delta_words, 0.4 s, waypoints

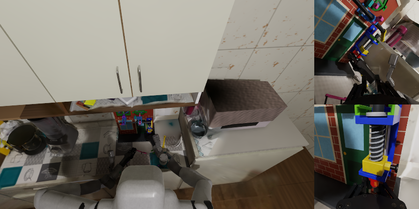R -54 1145 656, -48 -1 88, 88 -1 48, 13. L -140 1079 478, 55 -4 83, 57 -70 -42, 18. Camera 1231, 2 77 63, 100 -2 0

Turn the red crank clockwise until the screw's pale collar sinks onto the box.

R right 11 down 3 away 10 cw 1 close 5 L right 0 tipaway 0 close 1
